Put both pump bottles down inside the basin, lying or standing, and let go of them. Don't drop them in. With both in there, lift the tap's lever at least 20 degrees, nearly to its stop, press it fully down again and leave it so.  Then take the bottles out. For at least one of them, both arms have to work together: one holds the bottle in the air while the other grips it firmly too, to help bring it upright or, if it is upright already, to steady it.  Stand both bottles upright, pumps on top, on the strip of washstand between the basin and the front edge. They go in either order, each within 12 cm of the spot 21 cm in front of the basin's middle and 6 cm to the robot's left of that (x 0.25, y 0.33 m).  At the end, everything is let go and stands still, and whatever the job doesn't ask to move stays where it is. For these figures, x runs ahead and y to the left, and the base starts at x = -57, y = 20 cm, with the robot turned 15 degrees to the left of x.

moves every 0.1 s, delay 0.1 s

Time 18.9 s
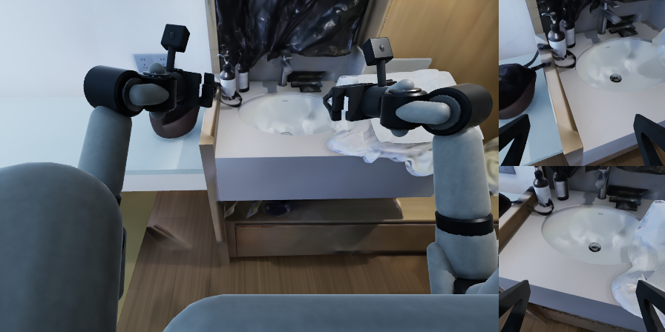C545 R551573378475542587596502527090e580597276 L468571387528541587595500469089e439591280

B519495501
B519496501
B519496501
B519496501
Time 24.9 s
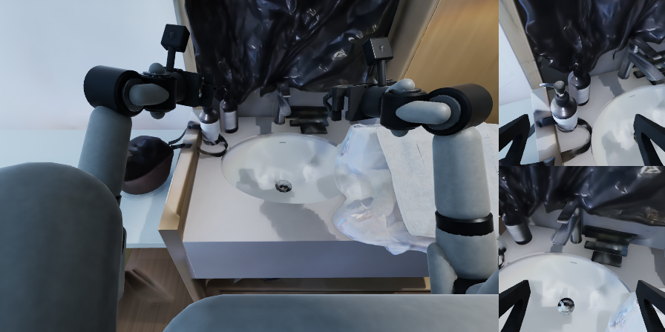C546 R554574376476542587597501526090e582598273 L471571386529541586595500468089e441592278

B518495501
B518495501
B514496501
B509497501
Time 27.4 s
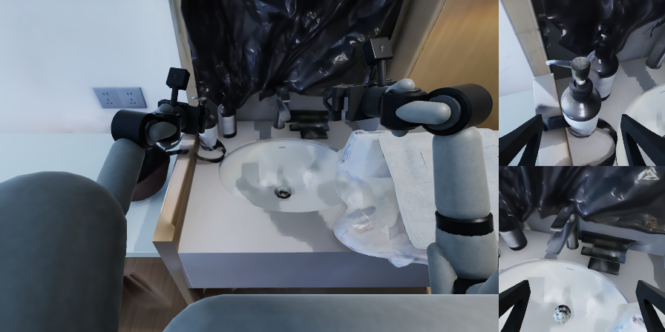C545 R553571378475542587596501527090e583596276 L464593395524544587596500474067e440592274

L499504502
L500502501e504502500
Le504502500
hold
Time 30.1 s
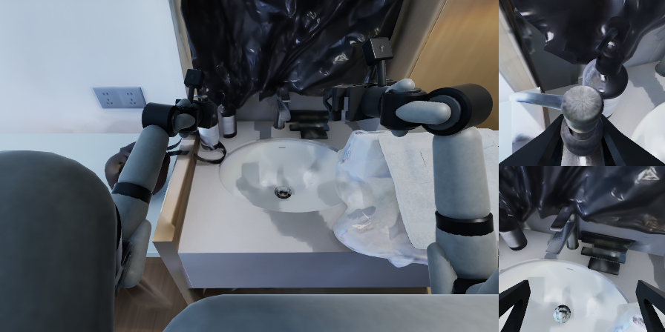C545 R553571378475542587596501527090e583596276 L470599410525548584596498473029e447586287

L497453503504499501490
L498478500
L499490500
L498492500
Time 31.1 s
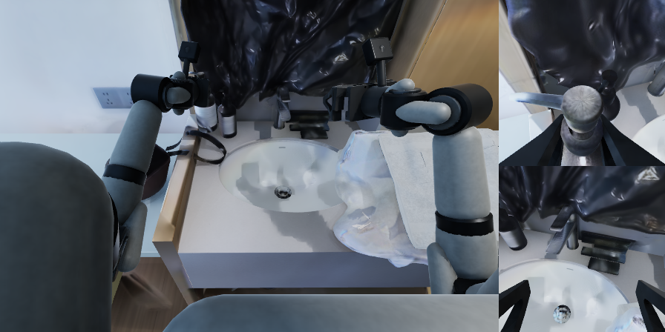C545 R553571378475542587596501527090e583596276 L469585411524545586597500474029e446583290

hold
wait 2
L506502497500501499490
L513504495499502498490
L525509490499503497490
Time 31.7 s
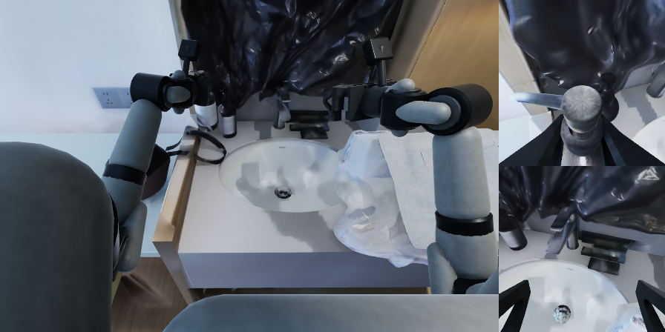C545 R553571378475542587596501527090e583596276 L470584411524544587596500474029e447583289

L533514487499504496490
L535515486499505496490
L533514487499504496490
L533512487499504496490
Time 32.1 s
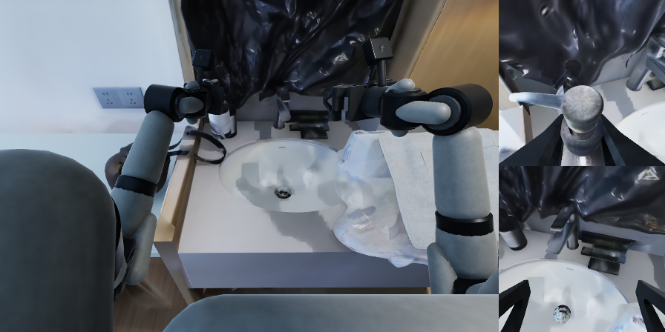C545 R553571378475543587596501527090e583596276 L479588407529544585595496469029e449587287

L537512485499505495490
L528509489500504496490
L526510491500503497490
L530512491501503496490
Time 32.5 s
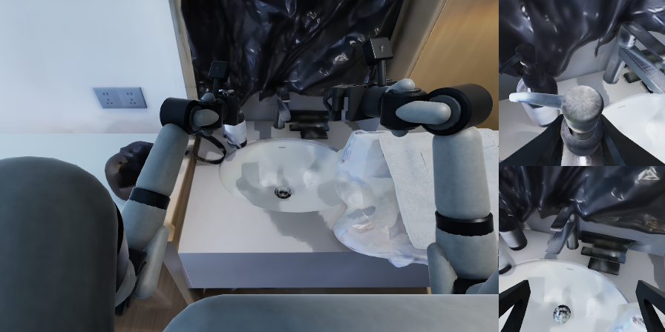C545 R553571378475543587596501527090e583596276 L490593402535544582593491465029e452591285

L538514488501505495490e518514491
L526511491500503497490e516511493
L525512493500503497490
L529513493501503496490
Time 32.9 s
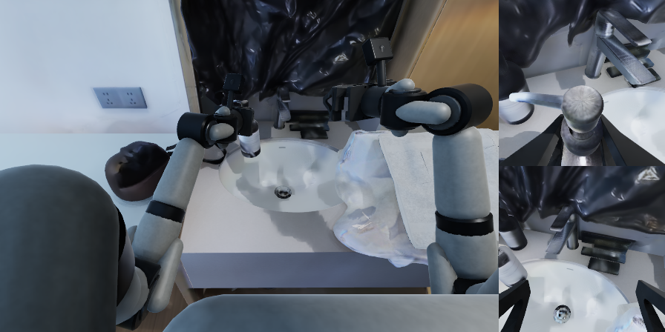C545 R553571378475543587596501527090e583596276 L500598398539543581592488462029e457595282

L537520491500504495490
L525517493499503497490
L522518494499502498490
L526516495501502497490
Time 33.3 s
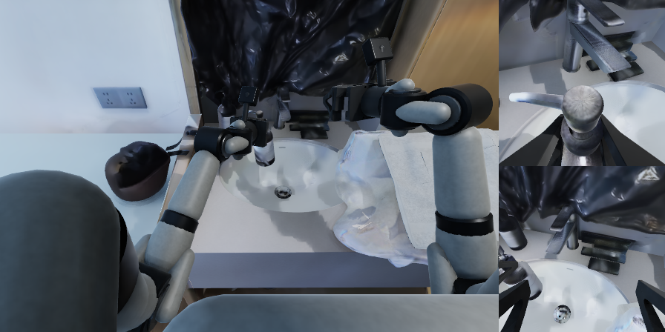C545 R553571378475543587596501527090e583596276 L510605396544542579590485458029e461597280

L535521492500504496490
L526517492499503497490
L523517494500502497490e515506493
L529515495501503496490e518506494
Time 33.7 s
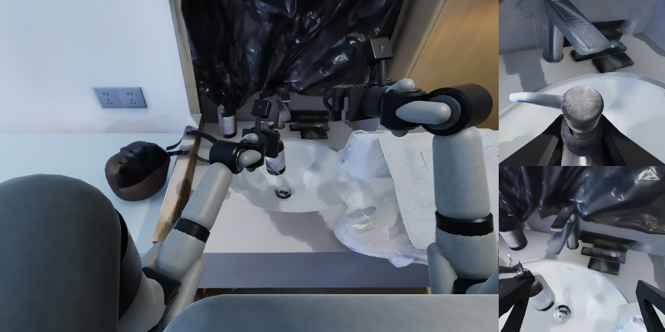C545 R553571378475543587596501527090e583596276 L519612394547541578588482456029e465599278

L537521491500504495490
L529516491500504497490
L523516493500503497490
L525519495501503497490
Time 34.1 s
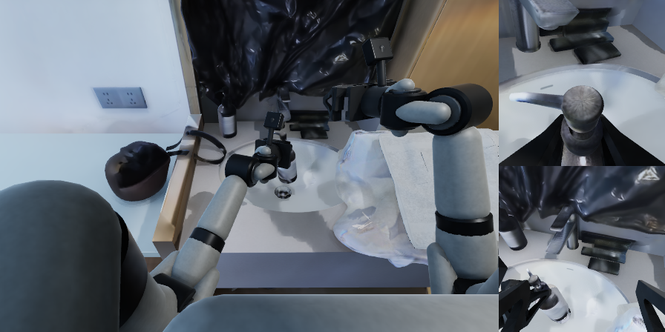C545 R553571378475543587596501527090e583596276 L528620392550540577586480454029e470601277

L527522493500503497490
L523523492499503497490
L515521495500502497490
L512517497501502498490
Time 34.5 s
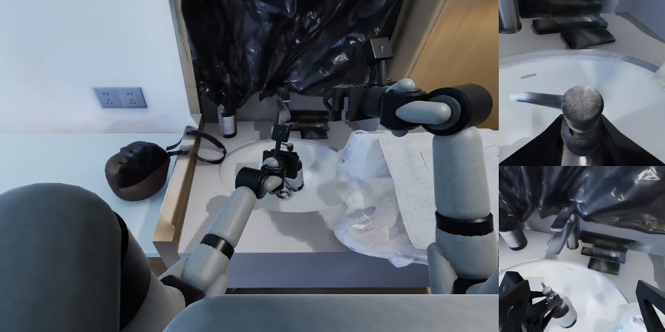C545 R553571378475543587596501527090e583596276 L534629390552539575585478452029e473601276

L511511497
L508508498
L508506498
L508506498
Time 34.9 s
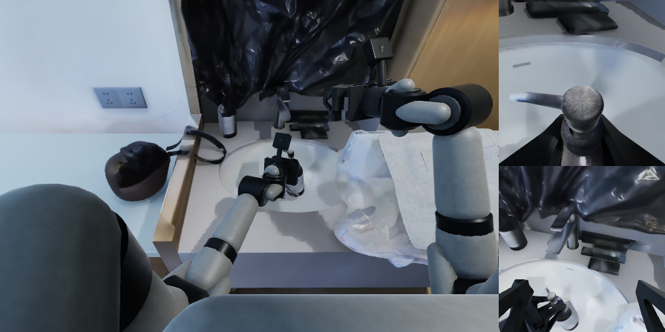C545 R553571378475543587596501527090e583596276 L536635390553539575585478452029e474601276

L506506498
L506505499
L505504499
L506503498
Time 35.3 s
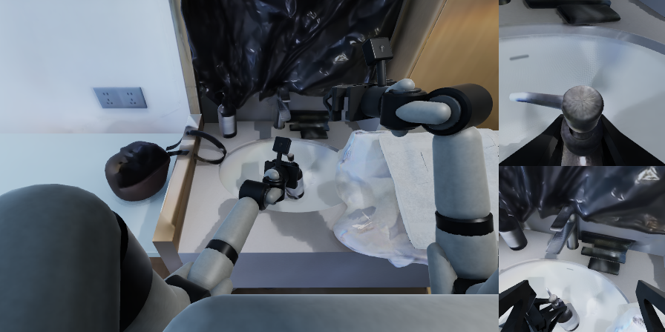C545 R553571378475543587596501527090e583596276 L536639390553539575585478452029e475601276

L506503499
L506501499501501498527
L506499498501501498527
L506499498500501499523
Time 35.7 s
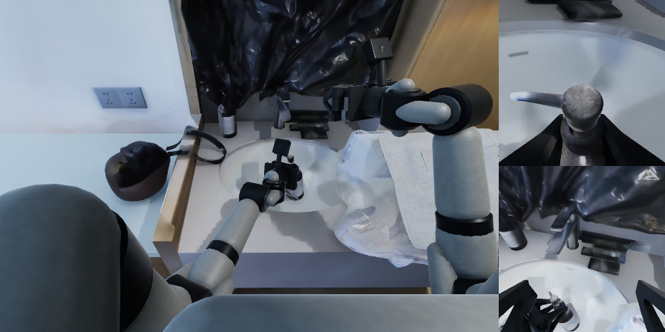C545 R553571378475543587596501527090e583596276 L536640390553539575585477452030e475601277

L505502497500501499505
L504502496
L504502496
L503503497
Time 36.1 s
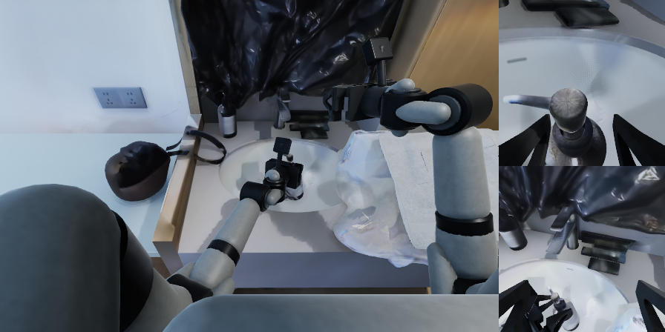C545 R553571378475543587596501527090e583596276 L537638391554537576584477451053e476601277

L503502497
L502501498
hold
hold
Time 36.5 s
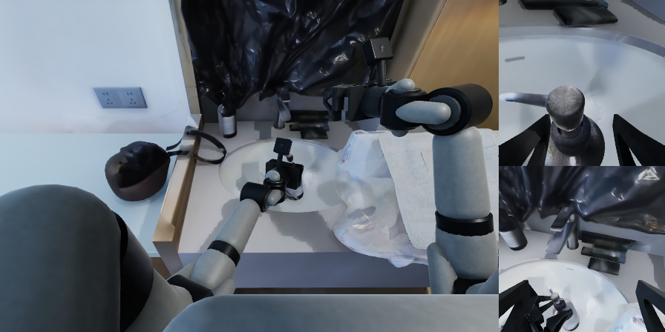C545 R553571378475543587596501527090e583596276 L537639390554537575584477451053e476601276

hold
L498496497500500500533
L496493493500500500533
L488485489500500501520
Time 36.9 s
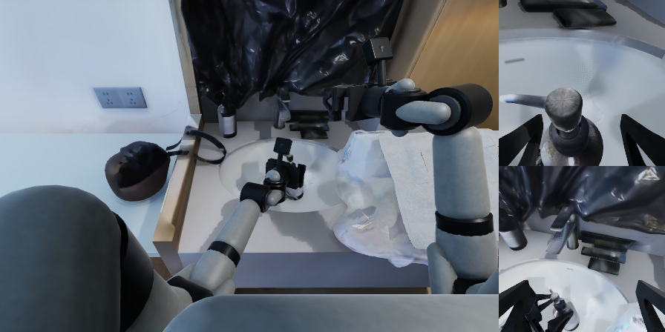C545 R553571378475543587596501527090e583596276 L537638390554536576584477451066e476602276

L482483484499499503500
L473476487501498506500
L470471489502497507500
L464467495503496509500
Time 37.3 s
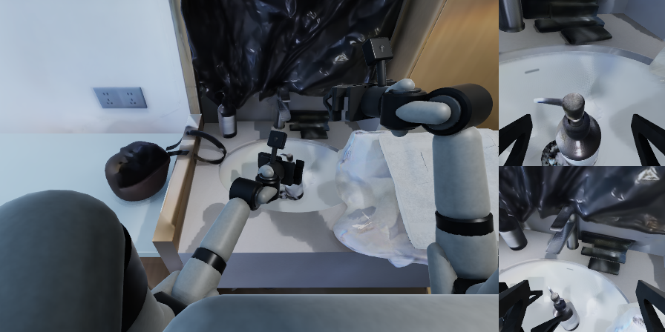C545 R553571378475543587596501527090e583596276 L530627385552536577585481451085e468604271

L463465500504495510500
L458467506504494510473
L458467510504493509473
L461474513503493506485e496498503
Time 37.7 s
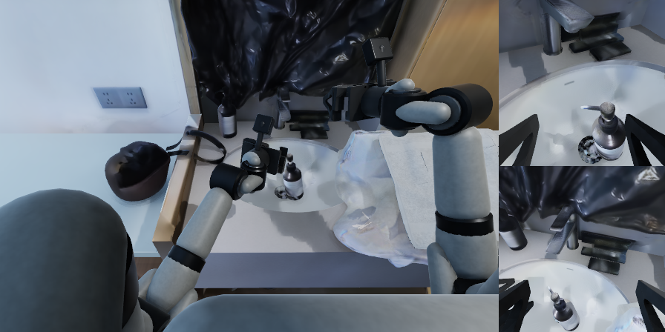C545 R553571378475543587596501527090e583596276 L516613385543537583590494456065e461603269

L467482514502494503500e502499502
L472487514501494502500
L474490514501494500500
L470489518501493500500
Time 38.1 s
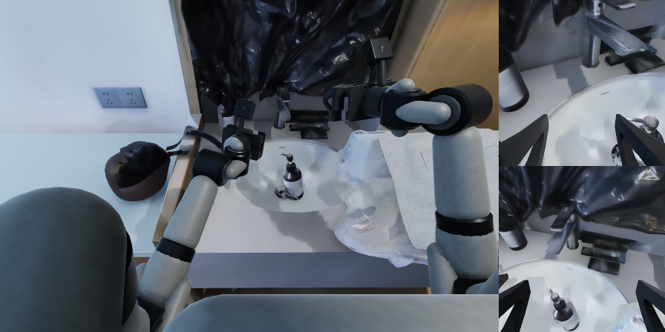C545 R553571378475543587596501527090e583596276 L502606391533536587593500464057e459602270

L469487520502493500500
L473488520502494499500
L474490519501494499500
L476489518501495499500
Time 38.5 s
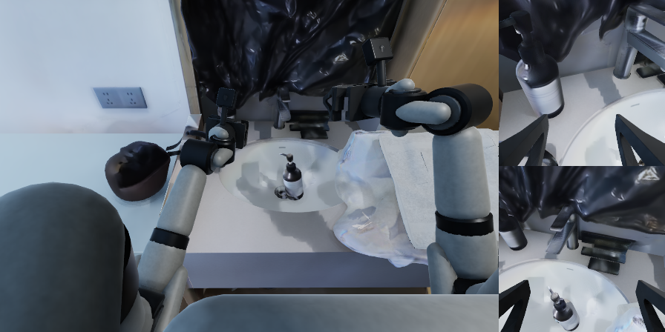C545 R553571378475543587596501527090e583596276 L490603398524534591597501474057e460601274

L485490513501497499500e506497508
L489492512501497499500e508497508
L491494512
L489496512500497500500
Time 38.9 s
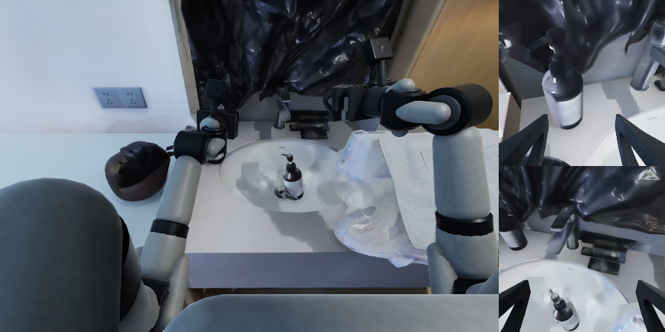C545 R553571378475543587596501527090e583596276 L484600404521533592598499478057e461600277

L490492511
L494494508
L493495506501498500500
L495496507
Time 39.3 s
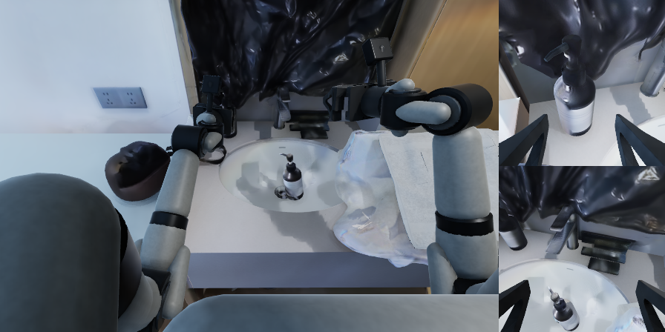C545 R553571378475543587596501527090e583596276 L481599407518532593598500481057e461598280

L496496508
L496495509
L497495507
L498496504
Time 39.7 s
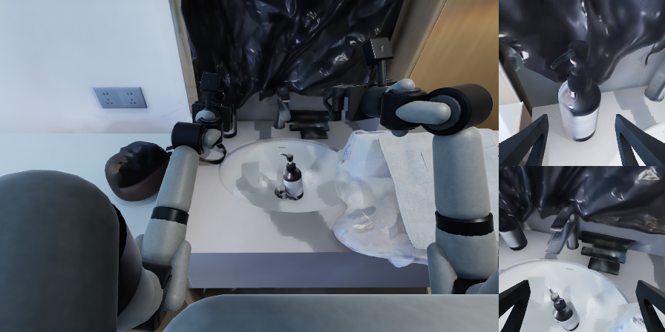C545 R553571378475543587596501527090e583596276 L480598410518532593598500481057e462597281

L498498502
L498498502
L498497502
L499497501
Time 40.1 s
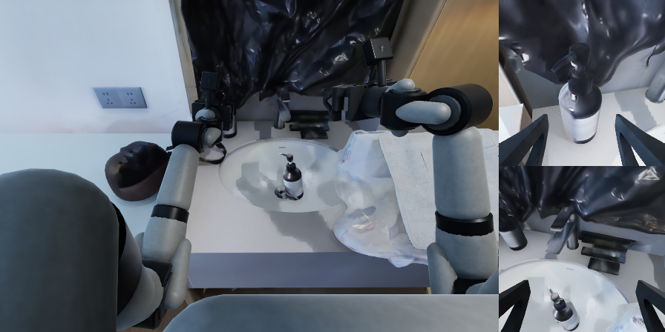C545 R553571378475543587596501527090e583596276 L480598410518532593598500482057e462597282

hold
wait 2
L501501506
L502503512
L504504522
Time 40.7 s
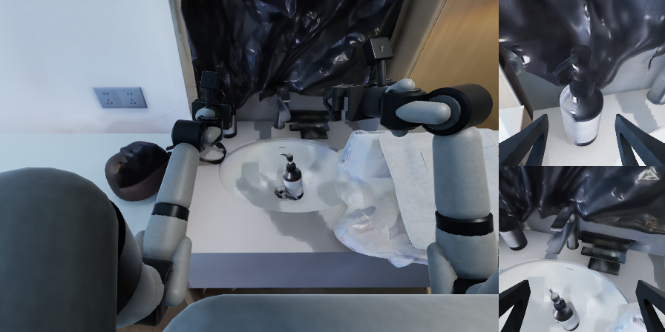C545 R553571378475543587596501527090e583596276 L480599412517532593598500482057e463595284

L505504530
L506503530
L507501527
L506500520
